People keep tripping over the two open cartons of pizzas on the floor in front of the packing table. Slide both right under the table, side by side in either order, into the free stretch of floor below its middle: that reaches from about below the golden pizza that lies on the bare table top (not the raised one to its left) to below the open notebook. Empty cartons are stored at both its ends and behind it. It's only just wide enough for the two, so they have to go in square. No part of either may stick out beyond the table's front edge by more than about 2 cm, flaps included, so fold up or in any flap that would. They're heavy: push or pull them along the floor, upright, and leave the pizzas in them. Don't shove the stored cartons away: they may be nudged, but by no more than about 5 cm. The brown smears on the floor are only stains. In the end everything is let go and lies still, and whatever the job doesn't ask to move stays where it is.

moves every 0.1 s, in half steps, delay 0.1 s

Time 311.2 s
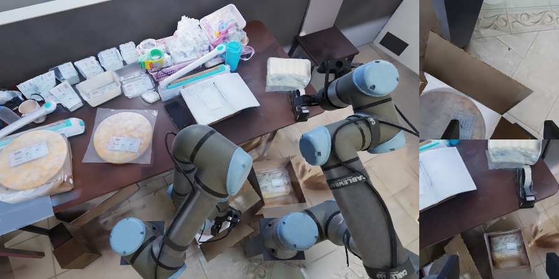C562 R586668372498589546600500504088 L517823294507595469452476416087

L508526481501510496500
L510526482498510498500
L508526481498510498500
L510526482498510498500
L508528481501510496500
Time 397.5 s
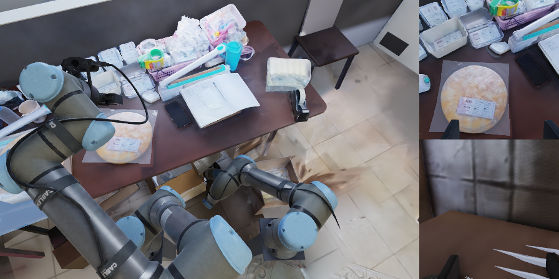C562 R479928410455581538539556427087 L417660367497586551600501504087

R479496492500500502500
R480496490
R480494490500502502500
R482494488
R484494489
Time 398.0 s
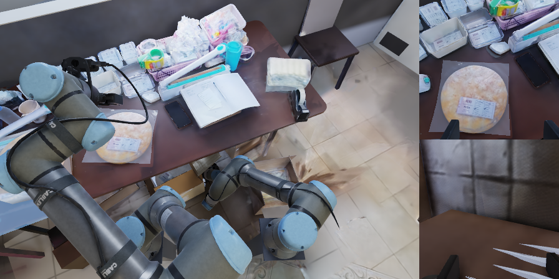C562 R478928408455581538539556427088 L417660367497586551600501504087

R482494490500500502500
R482494490
R482492490500502502500
R480492488
R480492490
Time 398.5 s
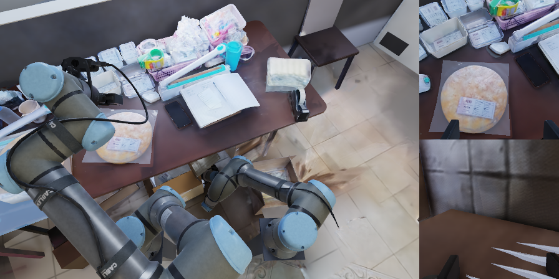C562 R476928406456581539538556426088 L417660367497586551600501504087

R481492492500502502500
R480492490
R480492490
R479494492
R479494492500500502500
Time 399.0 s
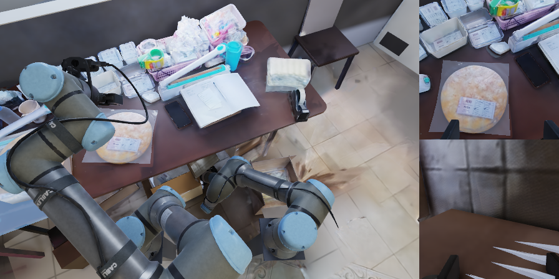C562 R475928404457581539536556425088 L417660367497586551600501504087

R479492492
R472492488500502502500
R470492488
R477492491500502502500
R467494483
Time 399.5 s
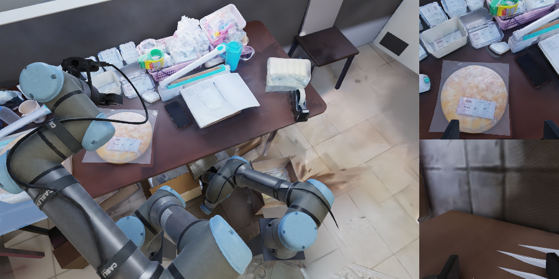C562 R474927403457581540536555425088 L417660367497586551600501504087

R480494490
R474496489502504502500
R480496490
R468496486
R500500500500500500500
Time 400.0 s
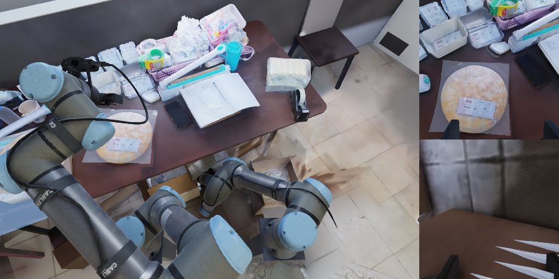C562 R472927402458581541534556424088 L417660367497586551600501504087

R500500500
R509500504
R503498505
hold
hold
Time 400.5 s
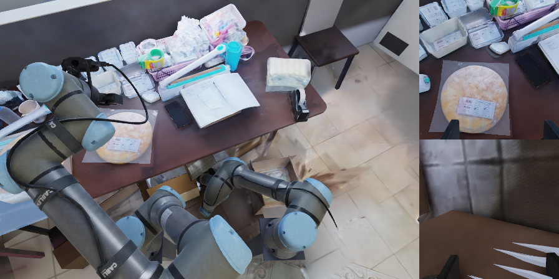C562 R472927402458581541534556424088 L417660367497586551600501504087

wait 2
R498498500
R494498497500498502500
R493496495
R491496494
R495498495
R491496496500502500500
R491496496
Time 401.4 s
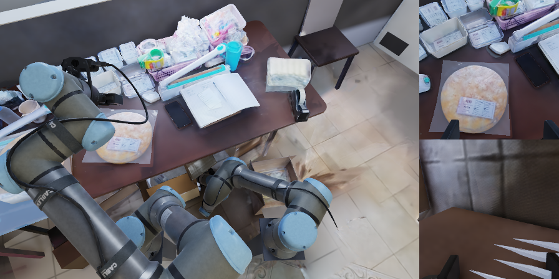C562 R471926401457581541534556424088 L417660367497586551600501504087

R491496494
R487496493500502500500
R485496493
R481496492
R481496492
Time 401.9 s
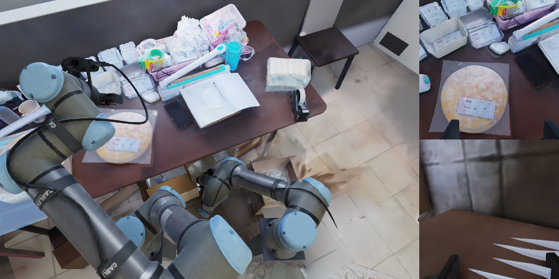C562 R471926400459581542532556424087 L417660367497586551600501504087

R482494490500500502500
R482494490
R474494489500502502500
R482494490
R480494490
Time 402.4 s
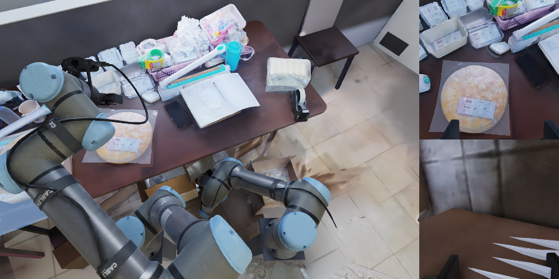C562 R469926399460581542532556423088 L417660367497586551600501504087

R480492490500500502500
R481492492
R482492490502502502500
R479494492
R479494492
